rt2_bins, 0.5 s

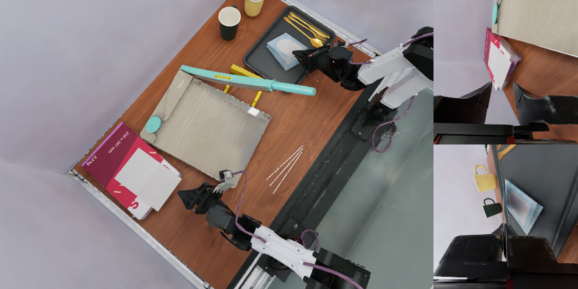R 377 -315 68, 86 -33 -38, -35 14 -93, 2. L 362 364 105, 91 -11 -41, -42 -31 -85, 51. Camera 268 330 954, 14 -18 -97, -78 -62 0

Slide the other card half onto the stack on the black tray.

0 128 128 128 128 128 128 255 133 138 123 155 127 128 102
